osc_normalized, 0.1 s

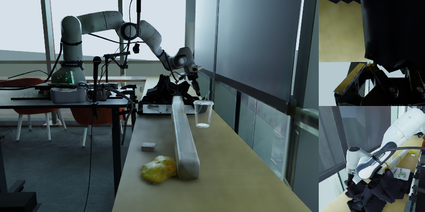R 788 268 45, 32 0 -95, -1 100 0, 49. Camera 512 -1566 365, 0 98 -22, 100 0 0

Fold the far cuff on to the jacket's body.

[0.000, 0.000, 0.000, 0.000, 0.000, 0.000, -0.12]
